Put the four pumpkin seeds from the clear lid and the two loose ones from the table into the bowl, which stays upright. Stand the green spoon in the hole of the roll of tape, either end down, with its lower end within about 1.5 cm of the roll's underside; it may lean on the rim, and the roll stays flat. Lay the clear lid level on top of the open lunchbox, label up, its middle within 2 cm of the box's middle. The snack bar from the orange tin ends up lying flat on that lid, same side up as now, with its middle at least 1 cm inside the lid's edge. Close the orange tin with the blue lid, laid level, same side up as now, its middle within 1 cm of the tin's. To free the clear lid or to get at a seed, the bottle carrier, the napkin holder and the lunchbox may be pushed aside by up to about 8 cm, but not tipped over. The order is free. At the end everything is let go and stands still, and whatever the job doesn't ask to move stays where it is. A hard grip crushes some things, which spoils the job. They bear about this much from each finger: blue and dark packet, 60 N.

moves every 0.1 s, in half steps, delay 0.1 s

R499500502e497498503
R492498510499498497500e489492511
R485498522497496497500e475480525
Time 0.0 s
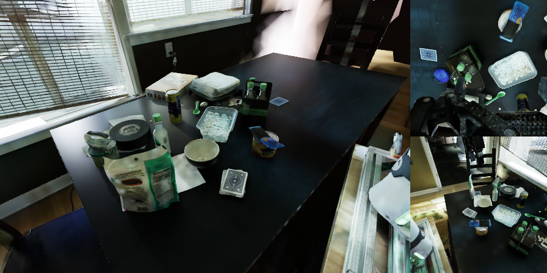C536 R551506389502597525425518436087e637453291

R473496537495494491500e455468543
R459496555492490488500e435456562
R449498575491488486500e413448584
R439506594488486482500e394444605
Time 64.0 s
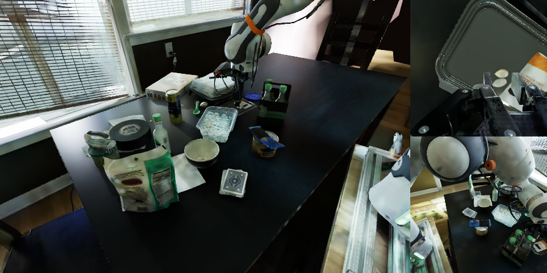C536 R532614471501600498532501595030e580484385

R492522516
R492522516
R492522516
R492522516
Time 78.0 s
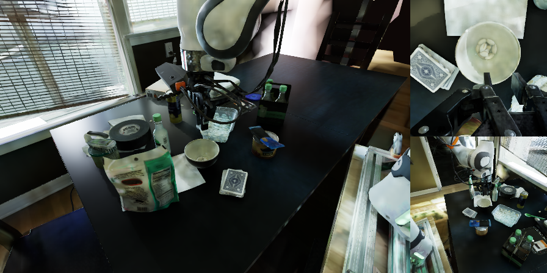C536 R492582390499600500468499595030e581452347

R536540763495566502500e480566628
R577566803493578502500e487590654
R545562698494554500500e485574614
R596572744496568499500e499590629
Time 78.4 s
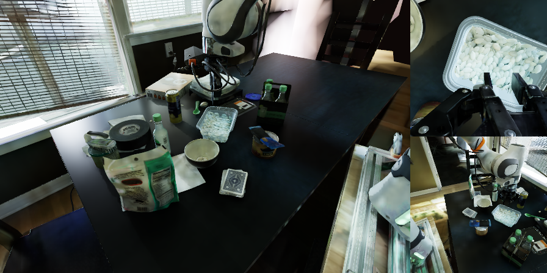C536 R505587427497600499499501600030e583458360

R646580768500576496500e514602634
R621566713500560496500e512586606
R638570700500556494500e520590602
R601560643500542494500e514576579
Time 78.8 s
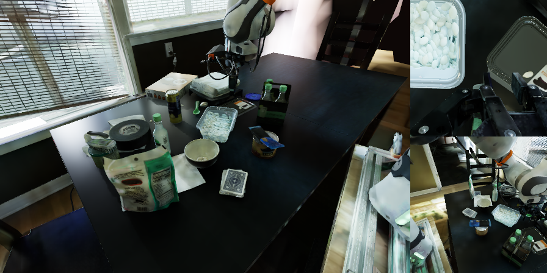C536 R527594460498600499530501596030e586467374

R554544592500528494500e500558554
R516532553502516494500
R492522527502508494500
R486516514502506494500
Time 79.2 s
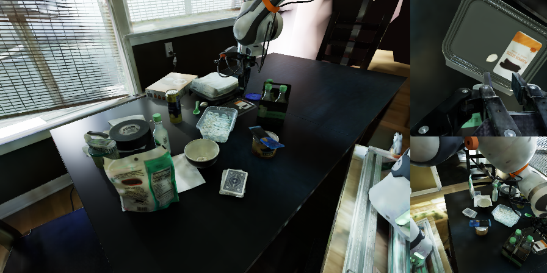C536 R535598470498600499539502592030e588472380

R489516513502504494500
R495516513502504494500
R499516514502502494500
R502514512
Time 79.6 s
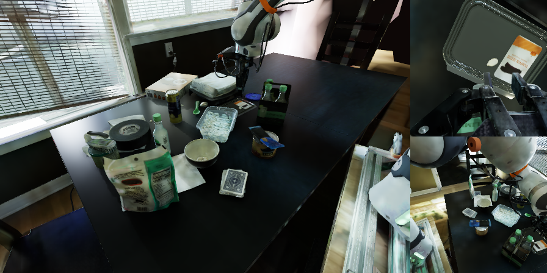C536 R534599470499600500541500591030e587474381

R503510510
R502504505
hold
R501494498
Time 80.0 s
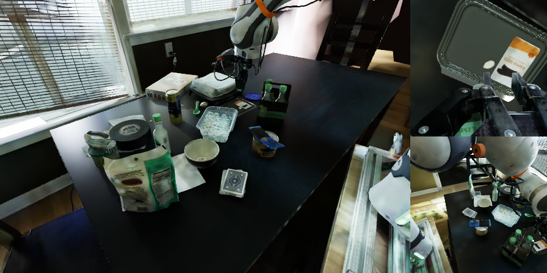C536 R534600472500600500541500591030e586475382

R500494496
R500496496
R502496494
R501496496
R501496496
R501496496
R501496496
R501526492
R500550489
R499570487
R496568494
